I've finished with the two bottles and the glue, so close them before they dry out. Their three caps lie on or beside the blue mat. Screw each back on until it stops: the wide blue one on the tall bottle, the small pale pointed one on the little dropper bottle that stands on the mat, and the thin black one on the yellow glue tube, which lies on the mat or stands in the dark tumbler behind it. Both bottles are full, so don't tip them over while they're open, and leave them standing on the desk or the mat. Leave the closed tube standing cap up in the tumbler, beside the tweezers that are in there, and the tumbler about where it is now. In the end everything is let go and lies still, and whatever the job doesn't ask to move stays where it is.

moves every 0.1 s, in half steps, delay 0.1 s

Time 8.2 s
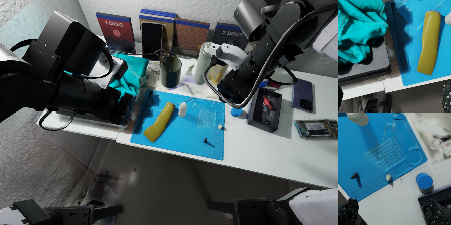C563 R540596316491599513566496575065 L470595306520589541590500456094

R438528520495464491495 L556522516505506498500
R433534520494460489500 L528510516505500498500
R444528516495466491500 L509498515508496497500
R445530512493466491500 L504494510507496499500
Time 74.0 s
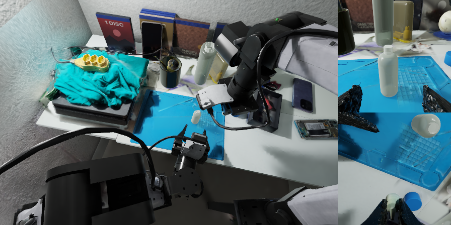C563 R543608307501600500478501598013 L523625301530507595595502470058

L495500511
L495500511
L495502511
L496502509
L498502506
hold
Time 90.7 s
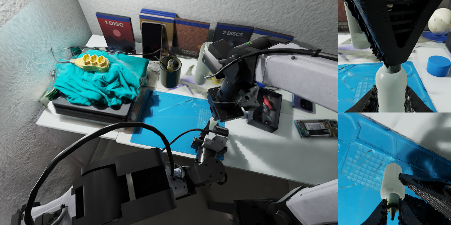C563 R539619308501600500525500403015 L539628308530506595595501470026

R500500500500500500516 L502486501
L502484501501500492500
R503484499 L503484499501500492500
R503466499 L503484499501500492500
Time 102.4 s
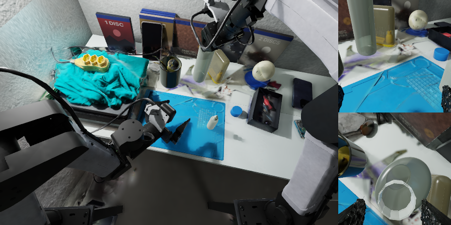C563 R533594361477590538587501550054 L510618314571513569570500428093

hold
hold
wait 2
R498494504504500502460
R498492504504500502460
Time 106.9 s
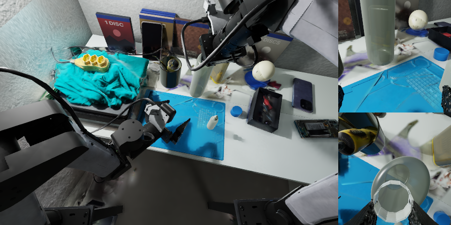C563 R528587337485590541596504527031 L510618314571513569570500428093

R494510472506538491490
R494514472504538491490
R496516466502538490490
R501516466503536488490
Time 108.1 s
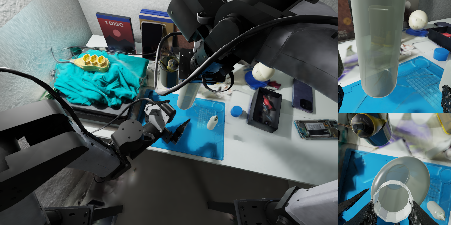C563 R516588323495589545600508496031 L510618314571513569570500428093

R524516484499516480490
R527514492501514481490
R529514497501510481490
R530512501501508481490
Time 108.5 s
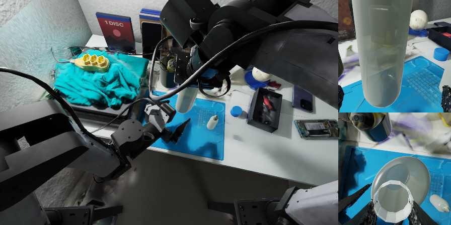C563 R516588321496589545599508493031 L510618314571513569570500428093

R530512501501506481490
R530514501502506479490
R530512501502506479490
R528512501501506481490
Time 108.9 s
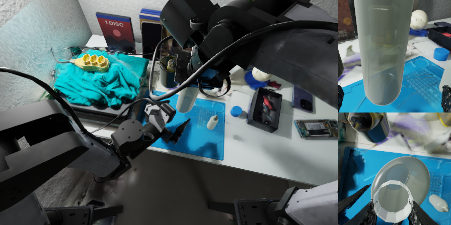C563 R517588321499589545599506491031 L510618314571513569570500428093

R522512500500504485490
R513512501498502488490
R506512500499500493490
R500512500
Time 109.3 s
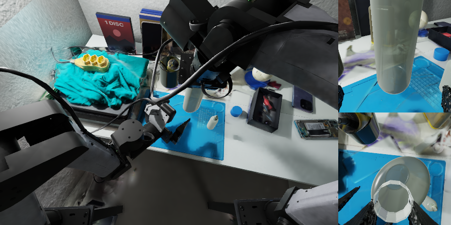C563 R520588321504589546599501490031 L510618314571513569570500428093

R497512501
R497510503
R497510503
R497508503
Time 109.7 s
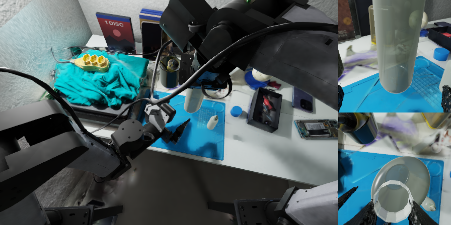C563 R520588321505589546599499490031 L510618314571513569570500428093

R497506501
hold
hold
R497498503
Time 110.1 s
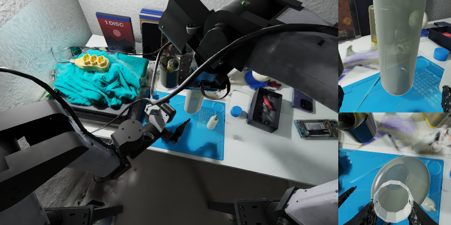C563 R520590321506589545599498490031 L510618314571513569570500428093

R497498503
R497498503
hold
R497498503
hold
R497498501
R497504501
R497510501
R497510501
R497512501
R497512501
R497510501
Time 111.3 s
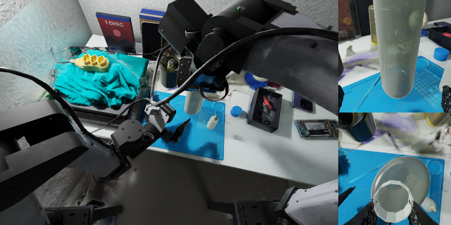C563 R520592321506589545599498490031 L510618314571513569570500428093

R497510501
R497506501
R497508501
R498508499
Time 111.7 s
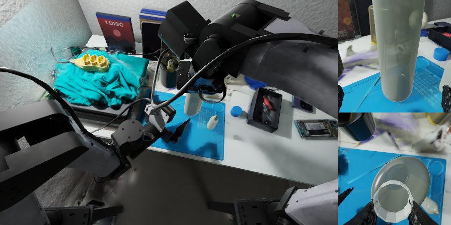C563 R520594321507589544599498489031 L510618314571513569570500428093

R498504499
R497504501
hold
R500500500500500500490
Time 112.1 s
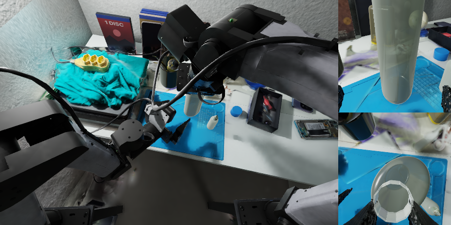C563 R520595321507589545599498490031 L510618314571513569570500428093

hold
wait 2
R500500500500500500528
R500500500500500500528
R500500500500500500524
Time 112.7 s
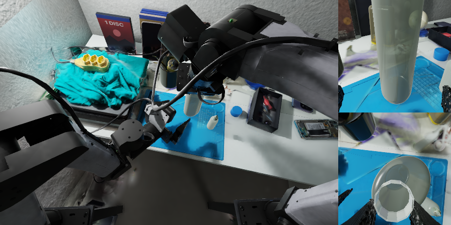C563 R520595321507589545599498490058 L510618314571513569570500428093

hold
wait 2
R499482491
R499466482
R500448474
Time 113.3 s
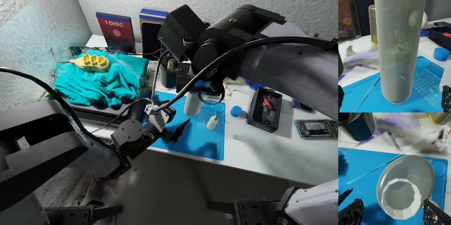C563 R519594322506589546599499490058 L510618314571513569570500428093

R507438466
R541444473493492495500 L511504509
R574450483490486492500 L523508518
R586454485489480491500 L531512524
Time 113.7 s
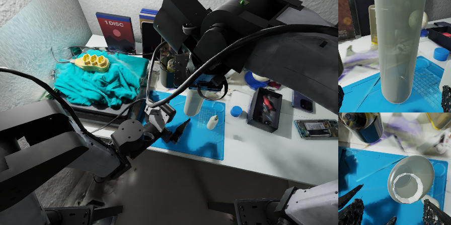C563 R518588320504588546600499493058 L510618314571512569570500428093

R591458489486468492500 L541518532500500500496
R580472483483454493500 L545526533
R568492480480444492500 L550528536498500504495
R562508475478440491500 L553528534
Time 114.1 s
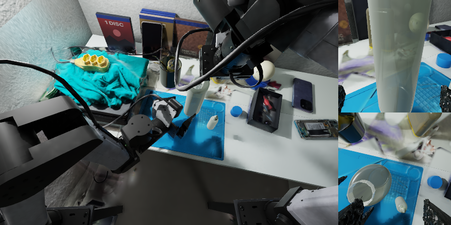C563 R533583323504590544600493504058 L516619319571510570570500429089

R551522475476438490505 L544526529
R545528475475436492505 L536524523
R538530476477436493500 L527524519
R536532476478436495500 L525522519
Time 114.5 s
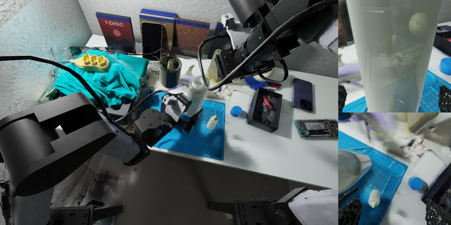C563 R544587324502594534594487532062 L522621324571511569570500428088

R531534478480436496500 L519518512
R528536479481438499500 L514518508
R525538482481438499500 L509516504
R523544486481438499500 L509514504
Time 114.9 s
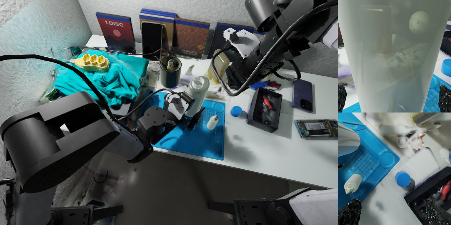C563 R551592323500597526583486553062 L523621325571511569570500428088

R520550489481438499500 L507514503
R519560490479438498500 L507512503
R517566494477440499506 L506512502499498502460
R517566494478440500506 L504508502499498502460
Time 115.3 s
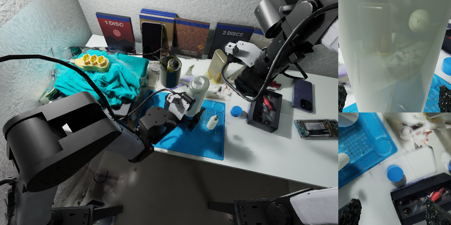C563 R557599323499598518565487574064 L524622325571512569570501428078

R517566494478442500500 L502504501500498500460
R516568492478442500500 L500502500500500500460
R516570492478442500500 L500502500500500500460
R516570492478444500500 L500502500500500500460
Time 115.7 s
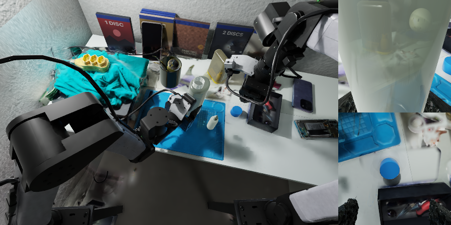C563 R563609324502600508540492591068 L525623326571512570570501429053

R509552489484458502500
R505546489486468503500
R501542487490476504500
R502546486488480504500
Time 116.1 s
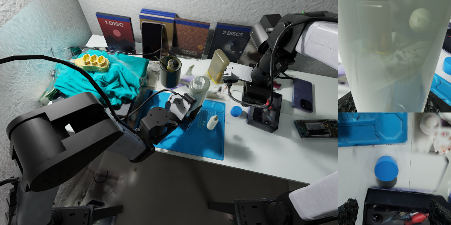C563 R565616325502600504523495597068 L525623326571512570570501429053

R502540484488486504500
R500536485490492504500
R500532485491496505500
R500532483491498505500
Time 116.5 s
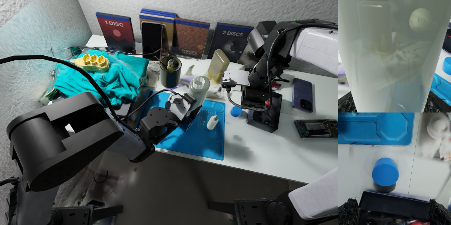C563 R565619326503600503517496598068 L525623326571512570570501429053

R499532482490500504500
R498532484490500504500
R498534484490500504500
R497528481490500504500
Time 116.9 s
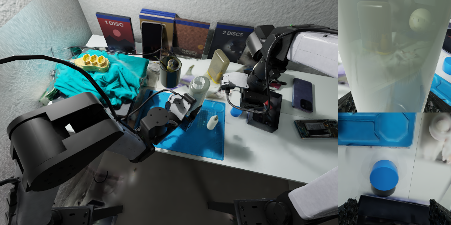C563 R565622326503600503517496599068 L525623326571512570570501429053

R498522480490500504500
R498516480491500505500
R498516480490500504500
R498514478490500504500
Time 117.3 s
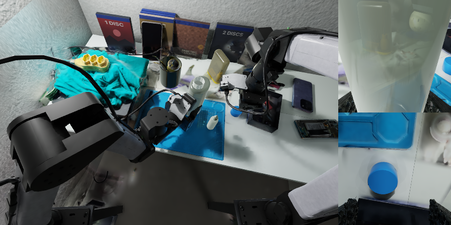C563 R565624326503600504517496599068 L525623326571512570570501429053

R498512480490500504500
R498512480490500504500
R496510483491502505500
R495506485493502506500
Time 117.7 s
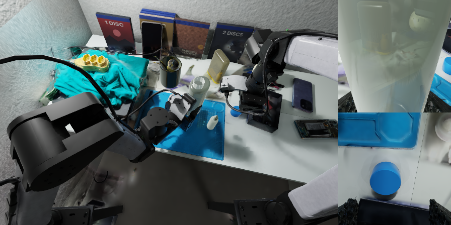C563 R566625325503600502517498599068 L525623326571512570570501429053

R494502489494500504500
R495500491
R499498493
R499498493
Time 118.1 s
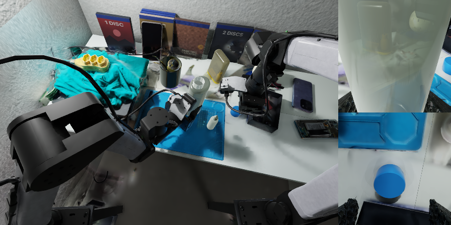C563 R565626324501600500517500599068 L525623326571512570570501429053

R500498496
hold
hold
hold
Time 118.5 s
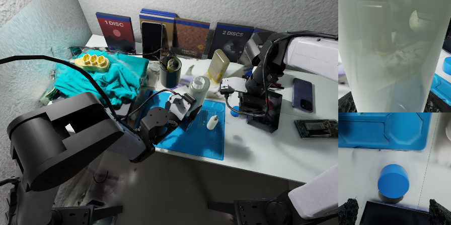C563 R565626323501600499517501599068 L525623326571512570570501429053

hold
hold
hold
hold
R501498503
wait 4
R501514503
R499528502
R501530503
R501540503
R499540508
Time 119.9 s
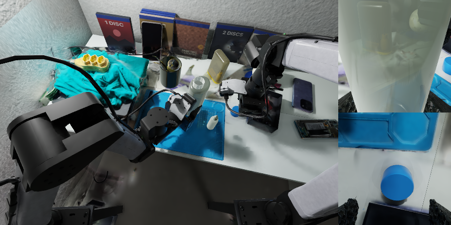C563 R565628322501600497517503599068 L525623326571512570570501429053

R501538509
R500534511506500500500
R499530513506500500500
R499528513506500500500
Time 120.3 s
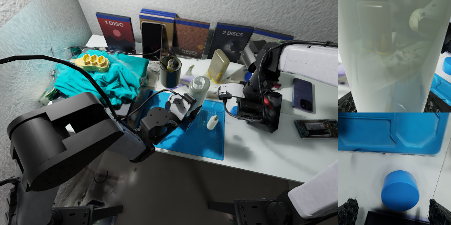C563 R565632321501600496517503599068 L525623326571512570570501429053

R499530513506500500500
R498532510
R498526510
R498520510
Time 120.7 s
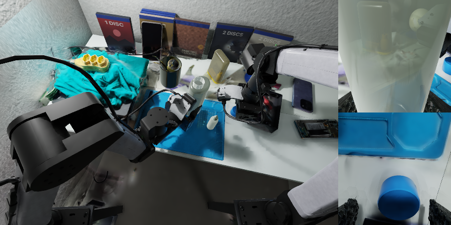C563 R565634322501600497517503599068 L525623326571512570570501429053

R498514510
R499512508
R500510506504500502493
R498506504502500501493
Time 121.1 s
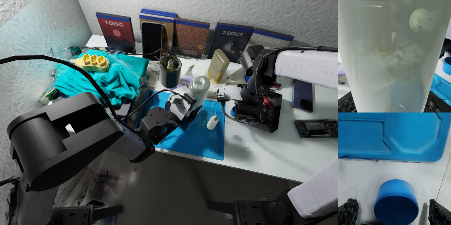C563 R565636322501600498517501599067 L525623326571512570570501429053

R498502504502500501486
R499500502500500500486
R500500500500500500486
R501500498500500500486
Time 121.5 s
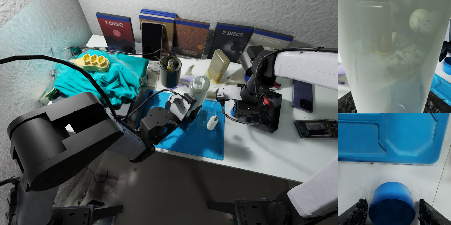C563 R565636323501600500517500599048 L525623326571512570570501429053

R501500498500500500486
R501500498500500500486
R501500498500500500486
R501500498498500499493
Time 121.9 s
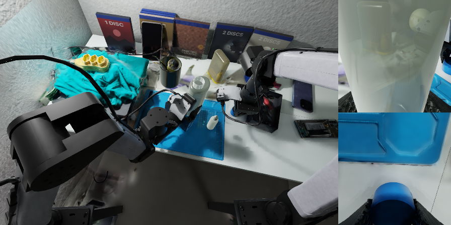C563 R565636323501600500517500599037 L525623326571512570570501429053

R501500498500500500493
R501498498500500500493
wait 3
R499470497
R498440499 L500500500502500501490
R496416498 L501500498
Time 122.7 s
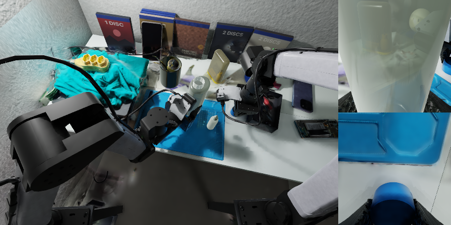C563 R565636323501600499517501599037 L525623326571512570570501429053

R489390500504494502490 L501500498503500503490
R481376499507488503490 L502500496505500504490
R479376494506484502490 L502498496505500504490
R472378489506480502490 L502498496505500504490
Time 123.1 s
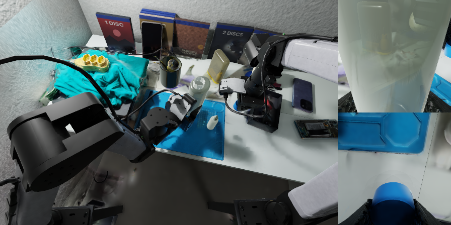C563 R565625324500600501515499599037 L525623325571512570570502429053

R467382485504476502490 L502498496505500504490
R469386481504476502490 L502498496505500504490
R466384482506474502490 L502498496507500505490
R463384479507472503490 L502498496507500505490
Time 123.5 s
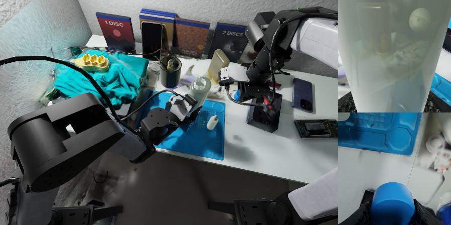C563 R559610325500600503503497600037 L525623325570512570570504429053

R461386478507472503490 L502498496505500504490
R456388476509470504490
R450390473509468504490
R452402474509468504490
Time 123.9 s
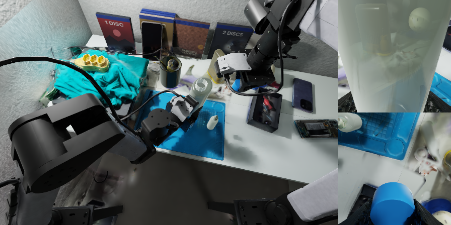C563 R552597326498600508488492599037 L525623325570511570570507429053

R442414472509466504490
R435426474509464504490
R445442476507470503490
R437456479506470502490
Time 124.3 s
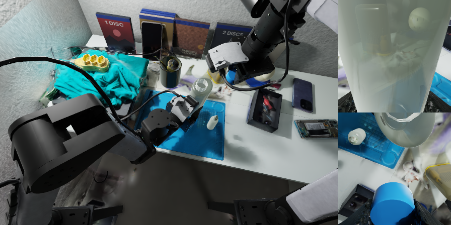C563 R542587324494599514471485594037 L525623325570511570570507429053

R438472481504474502490
R434476486506476502490
R444484488504480502490
R455486493502488501490
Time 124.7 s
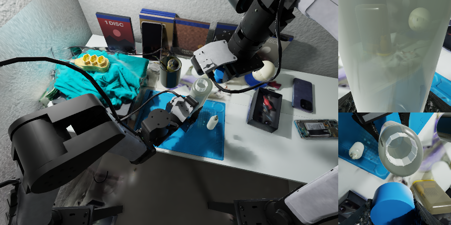C563 R533585322492599515459483589037 L525623325570511570570507429053

R463488496502492501490
R467490495
R473490493500496500490
R476488497
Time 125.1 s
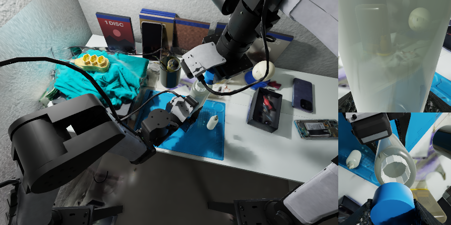C563 R528585321491599515454483587037 L525623325570511570570507429053

R477488497
R478490495500500500490
R479490494
R483488495
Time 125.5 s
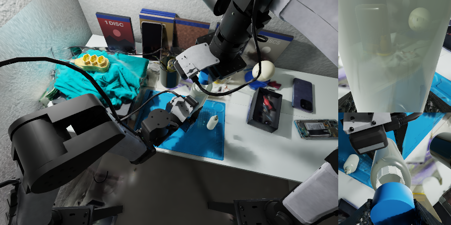C563 R525585321490598514452483586037 L525623325570511570570507429053

R489488495
R495488496
R497488497
R497488497
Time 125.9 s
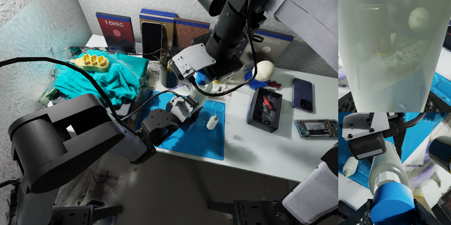C563 R523585321490598514452483586037 L525623325570511570570507429053

R497488497
R499490497
R501496498
hold
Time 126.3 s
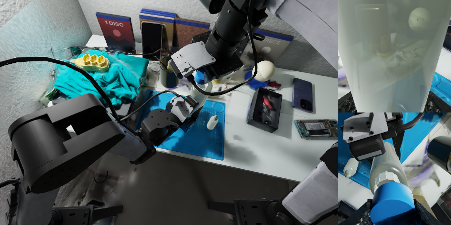C563 R523584320490598514453482587037 L525623325570511570570507429053

hold
hold
hold
hold
R504504502499500497490
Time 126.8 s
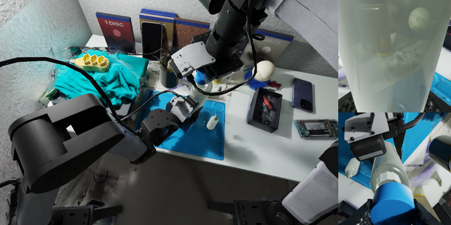C563 R523584320490599514454483587037 L525623325570511570570507429053

R504510502
R506514502495500496490
R508518501495500496490
R510522502493500495490
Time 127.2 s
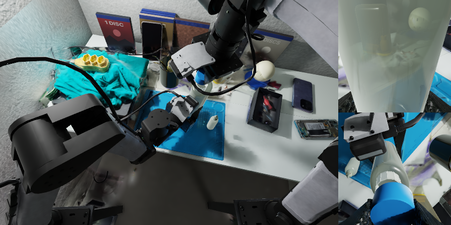C563 R523585320491599513454484587037 L525623325570511570570507429053

R513522501493498495490
R511520500493498495490
R510518497495498496490
R510516497495498496490
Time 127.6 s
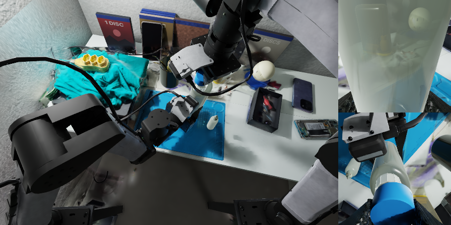C563 R523586321492599512454485587037 L525623325570511570570507429053

R510514497
R510512497
R510512497
R510512497
R507510499
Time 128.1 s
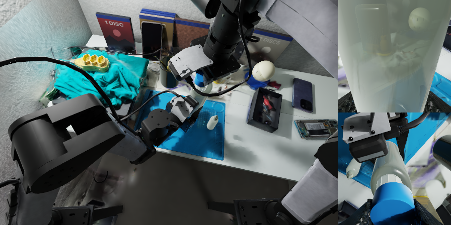C563 R523587320493599511453487587037 L525623325570511570570507429053

R506504500
hold
hold
hold
